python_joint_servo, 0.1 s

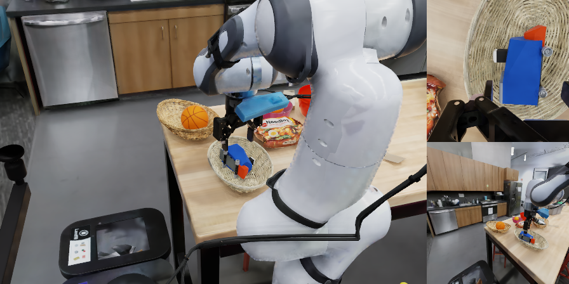R joints 7 -13 1 -145 0 135 -19, 441 60 87, 1 0 -100, -46 89 -1, 81. Camera -467 204 721, 82 -7 -56, -8 -100 0
arm.servo_j([0.127, -0.225, 0.010, -2.529, -0.003, 2.350, -0.337])
arm.gripper.move(0.081)

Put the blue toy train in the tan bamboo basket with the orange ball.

arm.servo_j([0.126, -0.184, 0.003, -2.549, -0.004, 2.411, -0.366])
arm.gripper.move(0.082)
